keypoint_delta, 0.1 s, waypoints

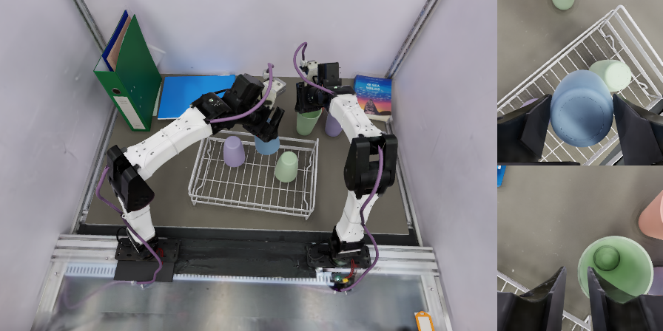R 181 812 673, -34 71 62, 93 14 35, 24. L 53 711 508, 60 67 43, 68 -14 -72, 67. Camera 970, 0 88 47, 100 0 0

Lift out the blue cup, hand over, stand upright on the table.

R504452489471473504477490505 L474486515505458533560474464
